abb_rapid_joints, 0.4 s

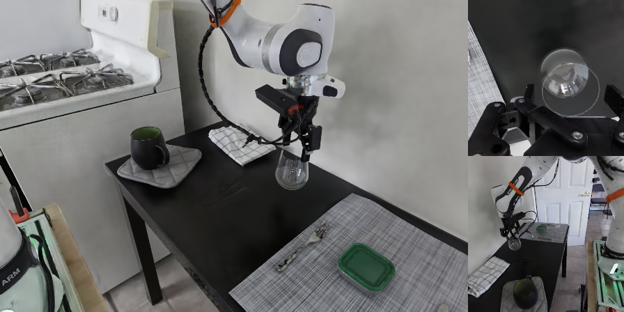R joints -12 31 9 -103 -8 132 17, 643 -51 109, -4 -2 -100, 30 95 -3, 83. Camera 109 -438 507, 54 65 -54, 77 -64 0
MoveAbsJ [-12.3,31.1,8.8,-103.3,-7.7,132.5,17.4], vmax, fine, tool0;
g_MoveTo 82.9;

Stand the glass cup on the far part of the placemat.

MoveAbsJ [-13.2,33.0,9.4,-105.2,-7.9,138.1,15.4], vmax, fine, tool0;
g_MoveTo 83.4;
